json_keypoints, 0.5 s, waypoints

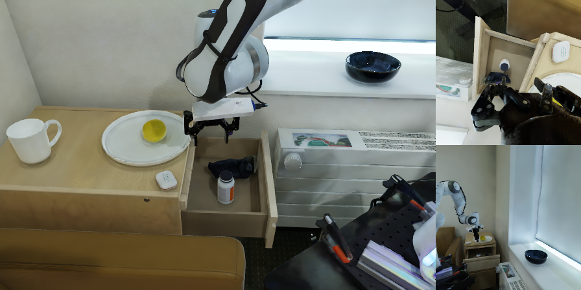R 537 208 259, 3 1 -100, 37 93 2, 76. Camera -71 564 829, 66 -41 -64, -53 -85 0
{"arm": {"points": [533.3, 206.4, 379.0, 518.8, 163.7, 258.0, 554.3, 252.4, 260.1]}}

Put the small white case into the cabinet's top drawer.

{"arm": {"points": [520.3, 353.4, 373.3, 516.7, 305.1, 253.6, 522.5, 400.4, 253.0]}}
